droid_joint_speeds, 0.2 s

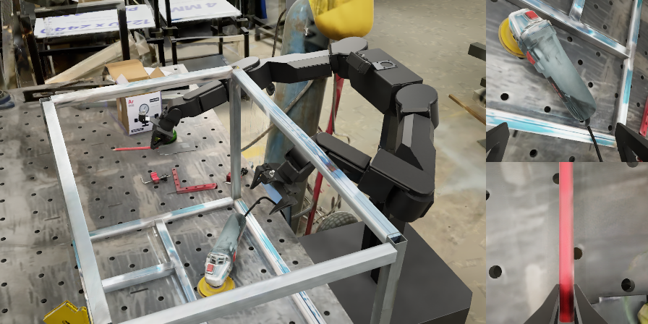R joints -75 25 84 -36 -88 -24 46, 713 -330 55, 52 -11 -85, -22 -98 -1, 11. L joints 75 -53 -63 105 104 67 -47, 529 293 217, 60 -15 -78, 28 -88 39, 89. Camera 996 1425 1175, -28 -78 -56, -94 34 0

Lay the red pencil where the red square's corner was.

[0.06, -0.14, -0.01, 0.32, 0.00, 0.19, -0.07, 1.00, 0.00, 0.00, 0.00, 0.00, 0.00, 0.00, 0.00, 0.10]
